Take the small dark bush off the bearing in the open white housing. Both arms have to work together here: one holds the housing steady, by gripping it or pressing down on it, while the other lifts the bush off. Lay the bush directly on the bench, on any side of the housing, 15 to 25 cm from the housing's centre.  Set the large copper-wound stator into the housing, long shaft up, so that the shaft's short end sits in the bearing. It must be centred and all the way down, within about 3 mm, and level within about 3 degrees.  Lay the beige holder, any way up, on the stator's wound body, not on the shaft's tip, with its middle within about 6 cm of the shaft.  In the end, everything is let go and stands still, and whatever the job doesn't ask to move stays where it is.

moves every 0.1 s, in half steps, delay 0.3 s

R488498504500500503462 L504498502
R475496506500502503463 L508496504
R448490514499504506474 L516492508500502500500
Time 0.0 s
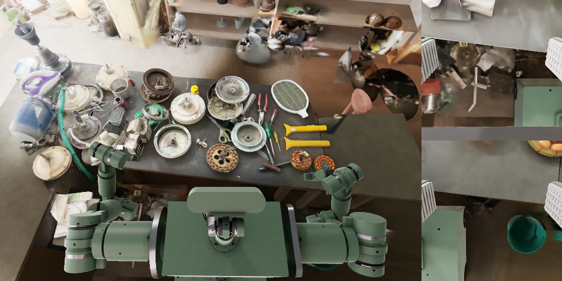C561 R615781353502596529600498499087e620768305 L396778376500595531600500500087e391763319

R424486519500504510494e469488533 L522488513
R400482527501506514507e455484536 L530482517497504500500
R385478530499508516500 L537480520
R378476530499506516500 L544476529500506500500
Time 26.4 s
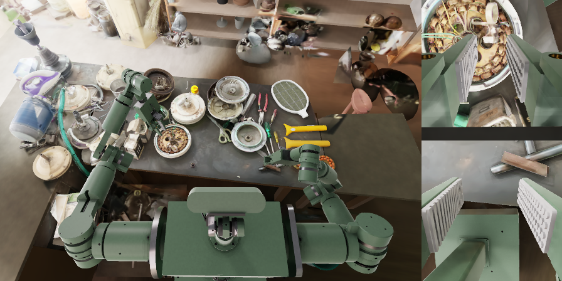C561 R563766364485595527598517494048e615745334 L436764408518598490450500414026e395712355

hold
hold
hold
hold
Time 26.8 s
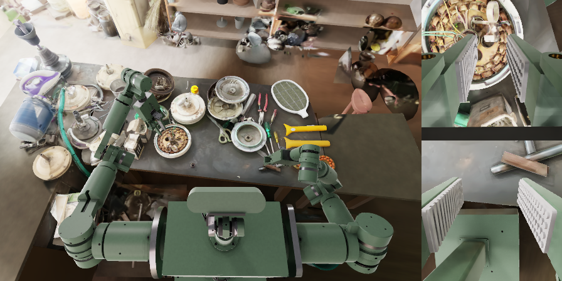C561 R563766364485595527598517494048e615745334 L436764408518598490450500414026e397712355

hold
hold
hold
hold
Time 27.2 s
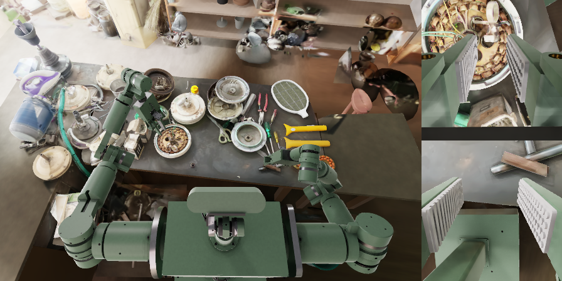C561 R563766364485595527598517494048e615745334 L436764408518598490449500414026e397712355

hold
hold
hold
hold
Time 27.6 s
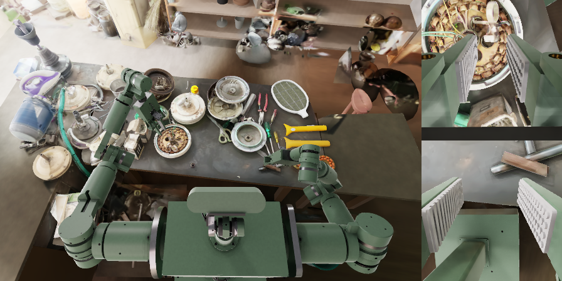C561 R563766364485595527598517494048e615745334 L436764408518598490449500414026e397712355

done
